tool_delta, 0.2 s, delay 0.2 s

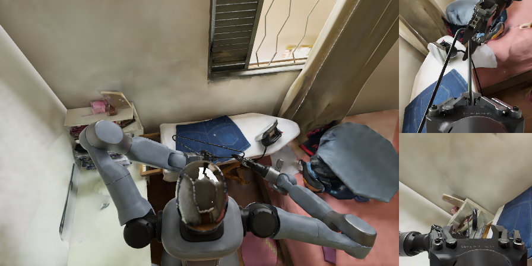R 188 1036 541, -85 1 52, 30 83 47, 70. L 98 1065 540, 69 61 38, 4 49 -87, 7. Camera 1485, 0 83 55, 100 0 0

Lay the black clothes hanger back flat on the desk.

R504495486500500500534 L500500500500500500493
